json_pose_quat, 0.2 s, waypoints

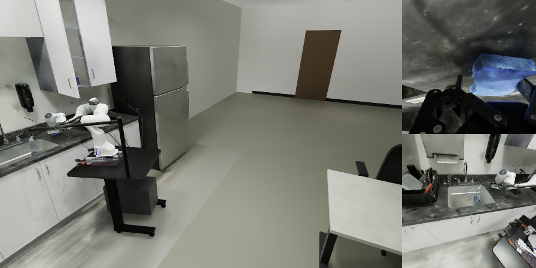R 675 -291 11, 33 -54 -78, 84 54 -2, 88. Camera -1179 1818 972, 10 -91 -39, -99 -11 0
{"arm": {"position": [0.675, -0.291, 0.011], "rotation": [0.291, 0.448, 0.829, -0.167], "gripper": 0.088}}

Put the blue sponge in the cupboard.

{"arm": {"position": [0.689, -0.294, 0.011], "rotation": [0.308, 0.443, 0.825, -0.167], "gripper": 0.066}}
